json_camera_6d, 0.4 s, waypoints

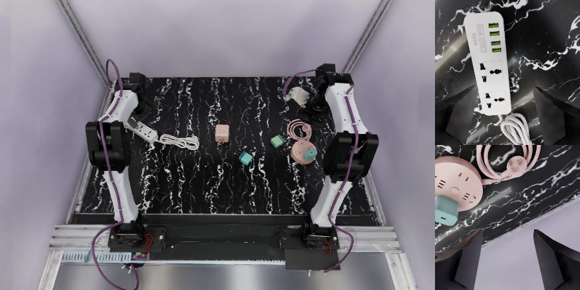R 385 -98 971, 3 29 96, 44 -86 25, 65. L -321 -106 1082, -31 18 93, 65 -67 35, 74. Camera 955, -2 -50 -87
{"right": {"position": [0.385, -0.098, 0.971], "rotation": [-0.896, -0.415, 0.156, 0.442, -0.862, 0.249], "gripper": 0.065}, "left": {"position": [-0.321, -0.106, 1.082], "rotation": [-0.691, -0.717, -0.090, 0.652, -0.673, 0.349], "gripper": 0.074}}

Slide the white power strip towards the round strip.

{"right": {"position": [0.389, -0.105, 0.961], "rotation": [-0.854, -0.498, 0.151, 0.519, -0.838, 0.167], "gripper": 0.066}, "left": {"position": [-0.334, -0.103, 1.081], "rotation": [-0.707, -0.698, -0.112, 0.614, -0.684, 0.393], "gripper": 0.072}}
